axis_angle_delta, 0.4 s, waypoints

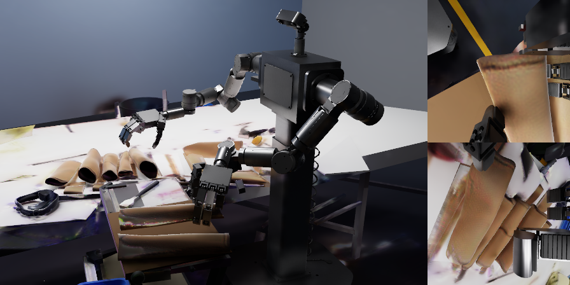R 560 -405 84, 21 2 -98, -96 22 -20, 104, tips -59 -37 150, -93 -155 147, -69 -176 144, -6 -90 64. L 510 294 75, 31 -24 -92, 9 97 -22, 72, tips -57 74 135, -81 168 130, -46 169 130, -11 105 32. Camera 946 1615 822, -32 -88 -34, -94 34 0

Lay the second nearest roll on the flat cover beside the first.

right position: -1.4 -7.8 -3.6; rotation: -0.05 0.77 -0.64 7.6; gripper: 10.6; thumb: 0.0 -0.1 0.0; index: 0.0 0.1 0.0; middle: 0.0 0.1 0.0; ring: 0.0 0.0 0.0
left position: 0.0 0.0 0.0; rotation: 0.55 0.68 0.48 0.4; gripper: 2.0; thumb: 0.0 0.0 0.0; index: 0.0 0.0 0.0; middle: 0.0 -0.1 0.0; ring: 0.0 0.0 0.0
